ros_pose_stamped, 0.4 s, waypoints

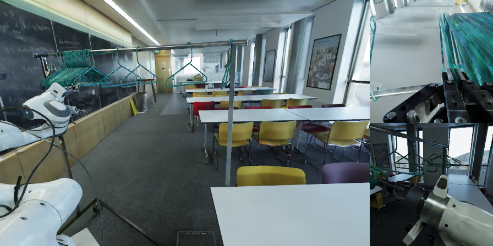R 361 688 650, 82 52 24, -54 84 0, 8. Camera -21 -535 731, 70 65 -29, 67 -74 -3
pose: {position: {x: 0.3610, y: 0.6882, z: 0.6500}, orientation: {x: -0.173, y: 0.591, z: 0.221, w: 0.756}}
gripper: {position: 0.0077}

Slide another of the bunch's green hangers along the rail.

pose: {position: {x: 0.3611, y: 0.6877, z: 0.6525}, orientation: {x: -0.172, y: 0.589, z: 0.220, w: 0.758}}
gripper: {position: 0.0000}
